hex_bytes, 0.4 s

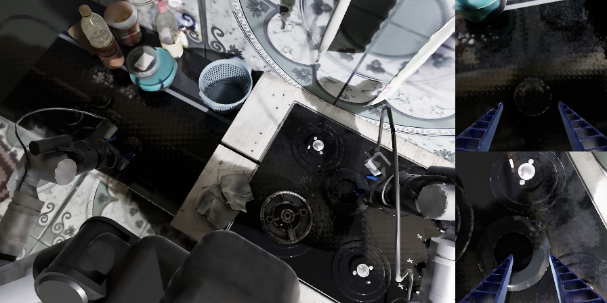R 370 904 204, -31 87 39, 78 0 63, 54. L -327 1002 345, 41 77 49, 76 0 -65, 82. Camera 959, 0 95 31, 100 0 0

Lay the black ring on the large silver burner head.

7EA8498408008008007C77FB803804800800800344
